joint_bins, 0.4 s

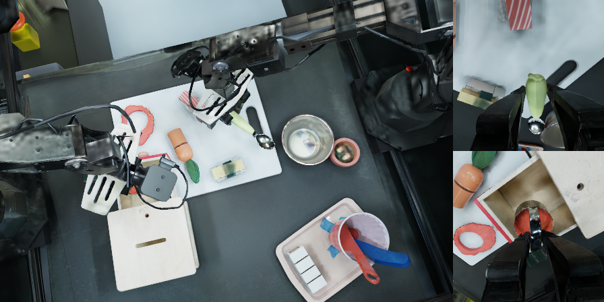R joints -2 -7 28 -4 65 34, 22 -156 142, 7 6 -100, 83 -56 2, 12. L joints -13 19 6 6 68 36, -69 73 77, 11 6 -99, -61 79 -2, 23. Camera 156 -8 769, -21 7 -97, 26 96 1

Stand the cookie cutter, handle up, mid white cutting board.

128 123 112 129 149 126 22 126 145 128 130 119 136 68
